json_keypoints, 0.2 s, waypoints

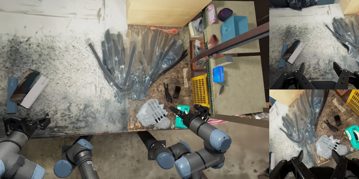R 381 -338 412, 33 19 -92, -47 -82 -34, 88. L 376 405 419, 48 0 -88, -3 -100 -1, 87. Camera 450 22 1197, 7 -15 -99, -1 -99 15
{"right": {"points": [341.2, -361.5, 522.9, 406.2, -294.5, 430.3, 355.9, -382.4, 393.9]}, "left": {"points": [318.6, 405.2, 524.1, 374.1, 351.3, 417.8, 377.4, 458.5, 419.3]}}

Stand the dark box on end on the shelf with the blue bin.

{"right": {"points": [361.2, -308.9, 523.3, 427.1, -242.9, 430.6, 336.3, -288.9, 395.7]}}
